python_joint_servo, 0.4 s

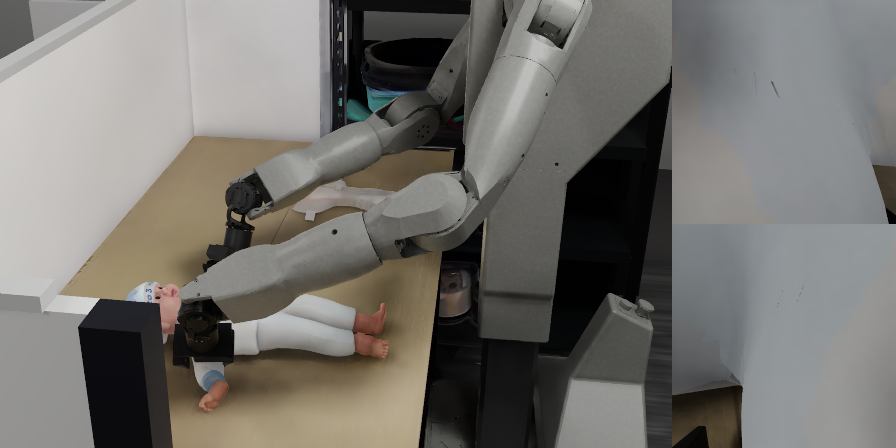R joints -34 8 45 46 24 -31 49, 607 232 29, 10 49 -87, 98 -18 1, 64. L joints 26 45 -32 -50 -6 -10 69, 589 472 27, 11 -48 -87, -98 -20 -2, 63. Torso joints -240. Base. Camera 142 1894 1010, 13 -89 -43, -99 -14 0
right.servo_j([-0.590, 0.131, 0.790, 0.804, 0.417, -0.535, 0.849])
right.gripper.move(0.064)
left.servo_j([0.455, 0.785, -0.550, -0.872, -0.107, -0.182, 1.206])
left.gripper.move(0.063)
torso.move(-0.240)
base.move(0.000, 0.000, 0.000)

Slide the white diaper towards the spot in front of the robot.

right.servo_j([-0.596, 0.121, 0.819, 0.802, 0.372, -0.524, 0.848])
right.gripper.move(0.090)
left.servo_j([0.469, 0.780, -0.552, -0.844, -0.109, -0.196, 1.205])
left.gripper.move(0.090)
